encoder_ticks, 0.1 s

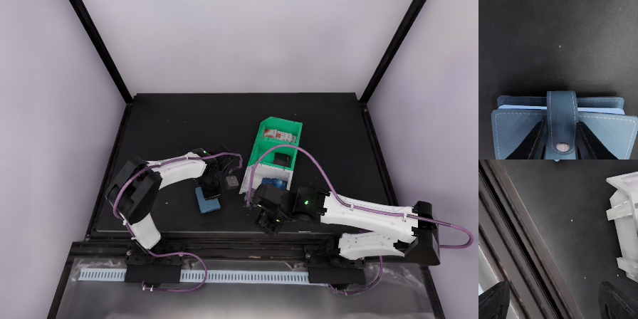R joints 72 66 53 -53 4 9, 92 -58 160, 19 36 -91, 88 -47 0, 61. L joints -39 99 58 -49 1 31, 217 121 39, -1 -1 -100, -94 -34 1, 19. Camera -182 -3 965, 51 3 -86, 2 -100 -2
2871,2800,2657,1441,2092,2155,61,1602,3169,2706,1489,2055,2397,19

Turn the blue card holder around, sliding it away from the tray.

2871,2800,2657,1441,2092,2155,60,1571,3126,2687,1492,2069,2536,6
